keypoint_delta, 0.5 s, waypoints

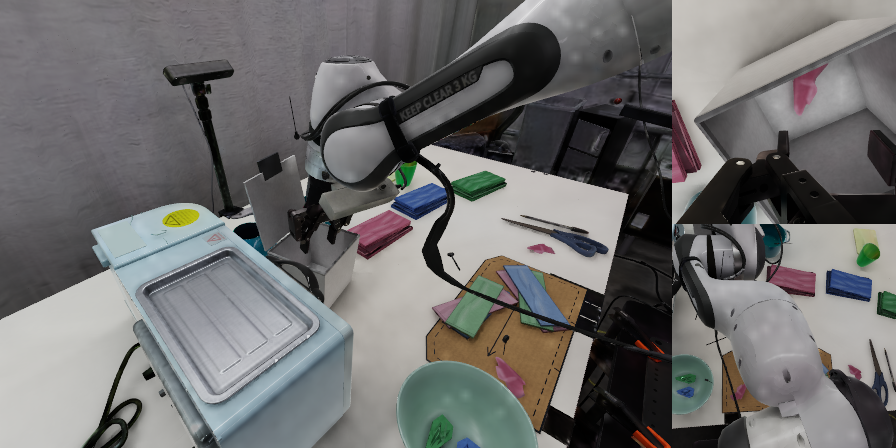R -38 399 535, -16 99 7, -81 -9 -58, 61. Camera 523, 0 55 84, 100 0 0

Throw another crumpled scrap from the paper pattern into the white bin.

R569441458502500503496499497
